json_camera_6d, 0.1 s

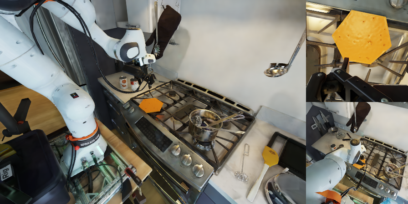R -53 -106 834, 12 71 69, -77 -37 51, 89. Camera 630, -1 -81 -59
{"arm": {"position": [-0.053, -0.106, 0.834], "rotation": [-0.624, 0.596, -0.505, -0.773, -0.373, 0.514], "gripper": 0.089}}

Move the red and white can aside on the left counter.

{"arm": {"position": [-0.090, -0.149, 0.912], "rotation": [-0.538, 0.656, -0.530, -0.835, -0.328, 0.442], "gripper": 0.089}}
